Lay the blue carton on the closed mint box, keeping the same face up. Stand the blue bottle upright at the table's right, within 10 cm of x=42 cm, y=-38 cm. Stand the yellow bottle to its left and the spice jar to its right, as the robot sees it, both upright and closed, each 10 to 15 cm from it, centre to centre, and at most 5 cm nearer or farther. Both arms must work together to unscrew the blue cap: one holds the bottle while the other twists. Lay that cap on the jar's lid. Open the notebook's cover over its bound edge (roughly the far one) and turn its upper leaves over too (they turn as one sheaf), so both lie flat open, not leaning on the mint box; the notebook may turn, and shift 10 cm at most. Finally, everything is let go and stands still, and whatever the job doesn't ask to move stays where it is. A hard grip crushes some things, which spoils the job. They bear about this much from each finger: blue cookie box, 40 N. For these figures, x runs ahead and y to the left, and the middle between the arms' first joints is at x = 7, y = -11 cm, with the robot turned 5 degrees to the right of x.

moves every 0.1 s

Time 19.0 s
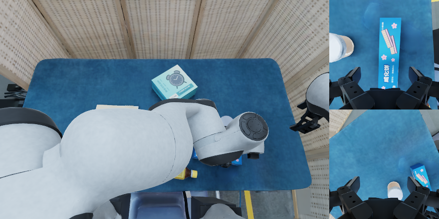C568 R612642301500600500447500415085e559543199 L557678279509600500487501401084e458552246

L506507495499502506500
L507509495499502506500
L507511495499502506500
L507511495499503507500
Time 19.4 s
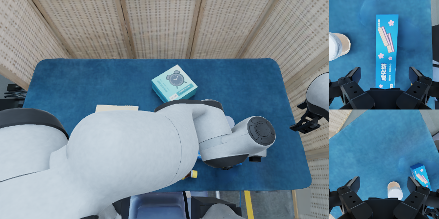C568 R612642301500600500447500415085e559543199 L556679277503600501486501401084e459553246

L507510496499502505500
L508508498499502503500
L507507500
L506506502
